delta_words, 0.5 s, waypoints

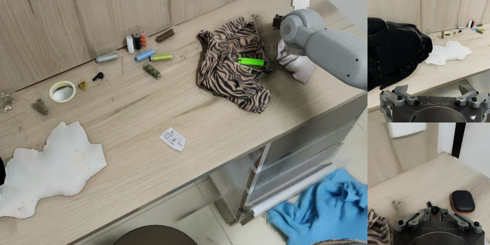R 302 955 901, 10 68 73, 99 1 -14, 17. L -398 773 23, -6 59 81, 100 -2 9, 101. Camera 977, 0 87 50, 100 0 0

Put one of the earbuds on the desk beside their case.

R down 4 away 2 tipaway 0 close 14
